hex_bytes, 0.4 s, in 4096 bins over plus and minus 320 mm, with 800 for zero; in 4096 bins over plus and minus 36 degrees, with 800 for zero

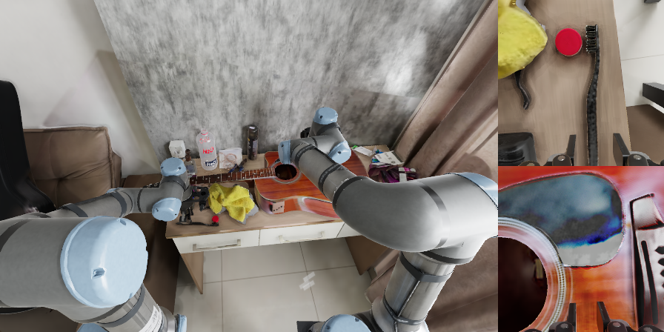R 257 781 701, -1 100 9, 100 1 2, 22. L -242 873 522, 0 100 0, -2 0 -100, 36. Camera 930, 0 73 68, 100 0 0

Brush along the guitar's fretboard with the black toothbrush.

8017F9811800800800FF38137FE8498008008009E3
